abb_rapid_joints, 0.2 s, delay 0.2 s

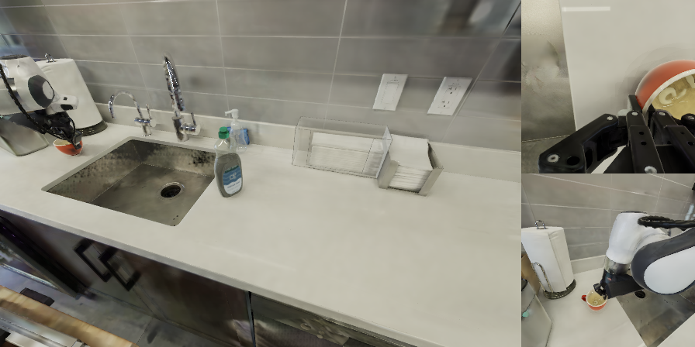R joints 16 39 18 -104 -17 152 46, 577 387 46, 12 14 -98, 4 99 14, 7. Camera 71 -579 482, 75 24 -61, 30 -95 -2
MoveAbsJ [16.2,39.5,17.6,-103.9,-17.4,152.3,46.2], vmax, fine, tool0;
g_MoveTo 7.1;

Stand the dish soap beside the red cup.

MoveAbsJ [16.4,39.4,17.4,-103.9,-17.6,152.3,46.4], vmax, fine, tool0;
g_MoveTo 32.3;
